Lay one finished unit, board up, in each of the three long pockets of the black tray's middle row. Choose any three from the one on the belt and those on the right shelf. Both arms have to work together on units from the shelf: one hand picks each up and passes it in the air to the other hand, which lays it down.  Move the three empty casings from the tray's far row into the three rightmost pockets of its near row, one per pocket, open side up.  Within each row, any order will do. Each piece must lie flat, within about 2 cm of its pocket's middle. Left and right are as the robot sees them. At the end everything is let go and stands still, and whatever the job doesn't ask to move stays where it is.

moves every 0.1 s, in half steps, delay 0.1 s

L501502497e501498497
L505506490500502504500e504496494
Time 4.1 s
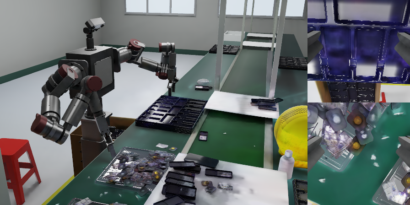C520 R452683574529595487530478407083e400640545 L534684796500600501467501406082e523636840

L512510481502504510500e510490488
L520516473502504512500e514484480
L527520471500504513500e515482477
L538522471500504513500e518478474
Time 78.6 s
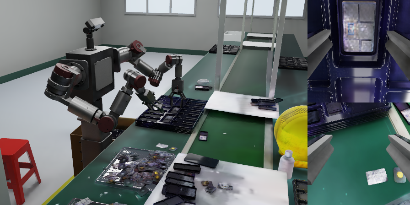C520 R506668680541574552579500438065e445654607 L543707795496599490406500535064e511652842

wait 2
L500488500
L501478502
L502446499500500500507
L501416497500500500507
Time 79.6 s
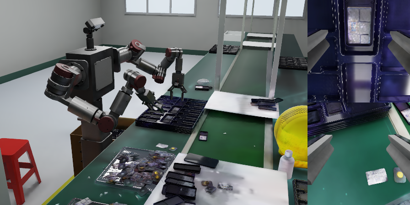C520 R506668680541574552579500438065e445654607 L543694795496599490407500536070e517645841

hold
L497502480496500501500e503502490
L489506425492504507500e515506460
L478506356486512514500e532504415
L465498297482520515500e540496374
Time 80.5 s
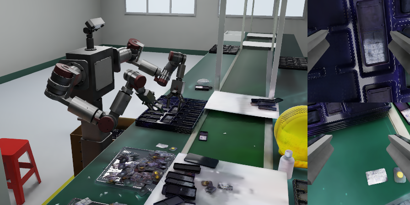C520 R506668680541574552579500438065e445654607 L528691730478595479416492553070e525637801

L412442311498520490500e480410343
L424448349499516485500e468414369
L447458394499510485500e467430406
L468474437501506491500e476454443
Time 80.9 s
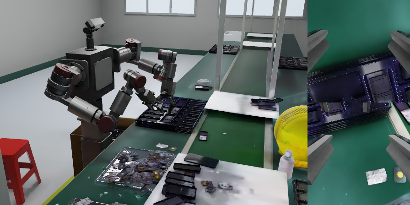C520 R506668680541574552579500438065e445654607 L512681698483597481421499562070e523623774

L486488475e489480476
L498496494
hold
hold
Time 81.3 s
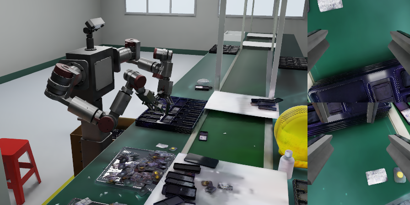C520 R506668680541574552579500438065e445654605 L511679695485597481422500563070e520619769

hold
R518508474500510504500e498500490
R562530398498536511500e495500463
R602556300496568518500e488500428
R613576208493592522500e478496401
R561546309494556513500e485498437
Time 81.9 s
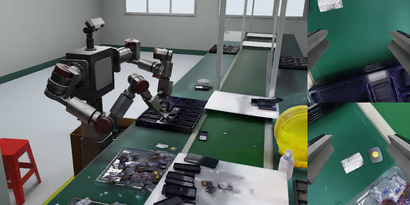C520 R524678643550581530544506410065e443653596 L511679695485597481422500563070e520619769

R538546275494564513500e479494433
R528558176494594517500e468488407
R508536275493560511500e476490436
R482524297493552509500e475488445
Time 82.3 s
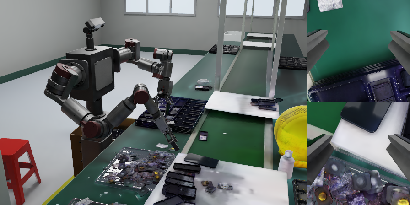C520 R529687594550587501496504400065e438651580 L511679695485597481422500563070e520619769

R466526271493564509500e471486438
R465516321494548507500e474488452
R481504426497518503500e489496481
R496500484
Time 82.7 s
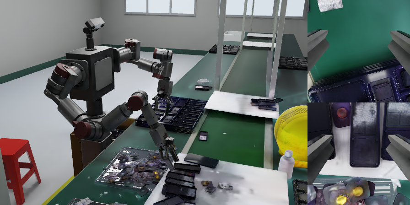C520 R524691561543589483465499406065e434649572 L511679695485597481422500563070e520619769

hold
hold
hold
R500504506501500497460
R500508513502500499460
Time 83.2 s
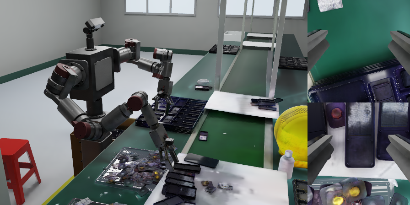C520 R524691561544588483465500406055e434650572 L511679695485597481422500563070e520619769

R500510513502500499461
R502508512502500499480
R499508509502500499494
R499508509
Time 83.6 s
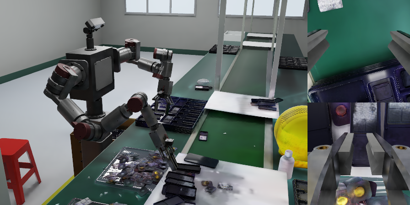C520 R524693564544588485465501406016e433651573 L511679695485597481422500563070e520619769

R501508508
R501508508
R500506506502500499500e501510515
R500506504e499510515
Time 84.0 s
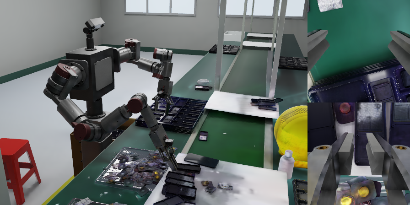C520 R524694565545588486465502406016e433652574 L511679695485597481422500563070e520619769

R500506506
R500506506
R500504504
R499504503
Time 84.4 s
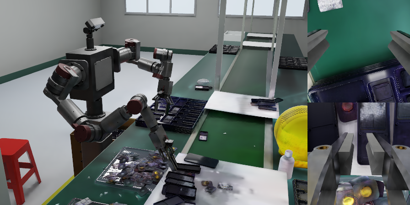C520 R524695566545588486465503406016e433653575 L511679695485597481422500563070e520619769

R501504502502500499500
R501504502
R499504503
R501504502
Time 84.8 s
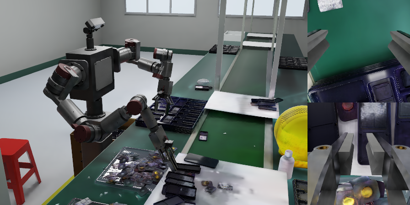C520 R524696566545588486465503406016e432654576 L511679695485597481422500563070e520619769

R501506504
R500506504
R499504503
R501504502
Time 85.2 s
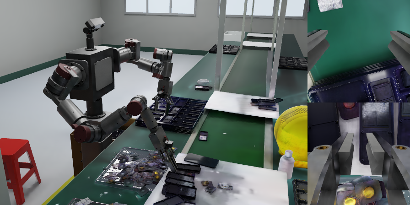C520 R524697567545588487465503406016e432654576 L511679695485597481422500563070e520619769

R501504502
hold
hold
hold
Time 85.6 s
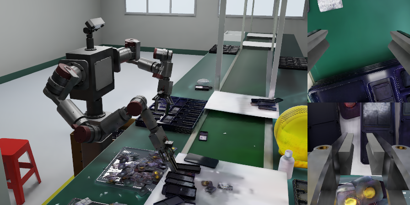C520 R524697567545588487465504406016e432655576 L511679695485597481422500563070e520619769

hold
R499508498502502499500
R499514498
R499516498
R500516500
R500514500
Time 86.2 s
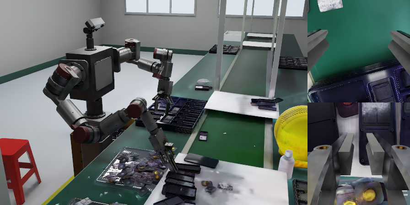C520 R524700567545588487464504407016e431656576 L511679695485597481422500563070e520619769

R500510500
R500504500500500500484
R498502501501500502484
R498502501501500502493
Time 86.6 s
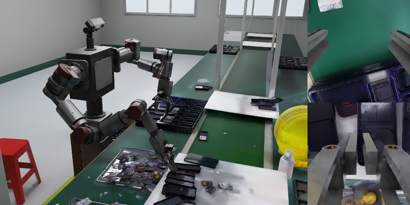C520 R525700567546588487464505407001e430656576 L511679695485597481422500563070e520619769

hold
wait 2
R501494504
R503486507
R502486506
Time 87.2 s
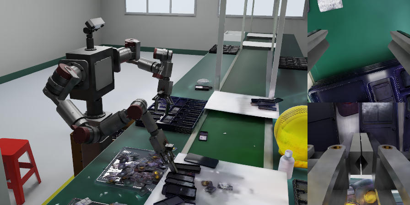C520 R524700568545589487464504407001e431656576 L511679695485597481422500563070e520619769

R503488503
R503468501
R502446499
R504438499
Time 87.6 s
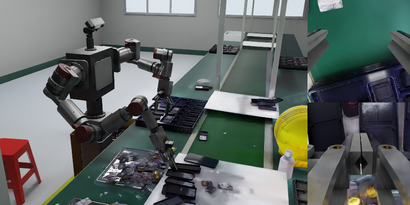C520 R524695569544589488465505407001e434653577 L511679695485597481422500563070e520619769

R504438499
R504462499
R504484499
hold
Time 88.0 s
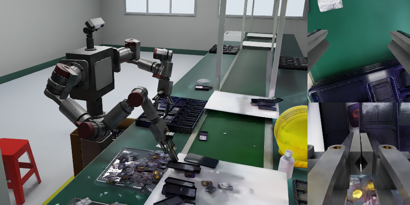C520 R525687569545589488465505407001e437649576 L511679695485597481422500563070e520619769

Re501506508
Re501506508
hold
hold
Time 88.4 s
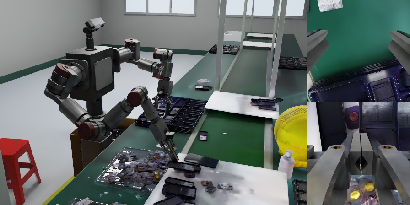C520 R525686568545588487464505407001e438649577 L511679695485597481422500563070e520619769

hold
hold
R507502536502490499500e502504510
R523502630501464497500e514508533
R527498748500434496500e532508563
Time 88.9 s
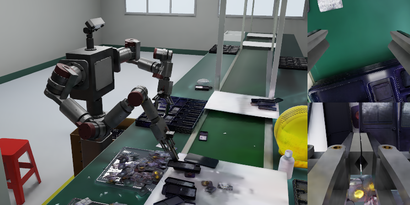C520 R527687579546588493475505403001e439650581 L511679695485597481422500563070e520619769

R499494840499408496500e541506587
R488492720499440498500e528500558
R452492727499436498500e526498563
R395496808495406498500e528496588
